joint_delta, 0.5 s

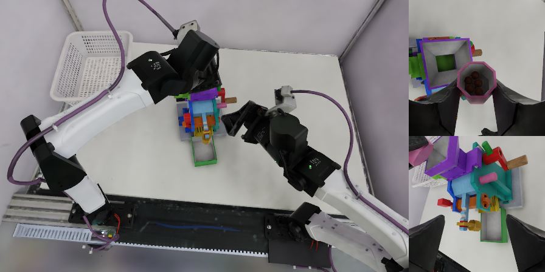R joints 45 50 39 -7 14 44, 248 -88 229, 83 47 -31, 21 -77 -60, 85. L joints -49 97 103 -49 -26 -52, 332 -3 294, 77 -23 -60, 6 -90 42, 40. Camera -122 -14 829, 46 2 -89, 7 -100 1

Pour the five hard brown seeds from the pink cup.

R500500500500500500501 L594536568413751383460
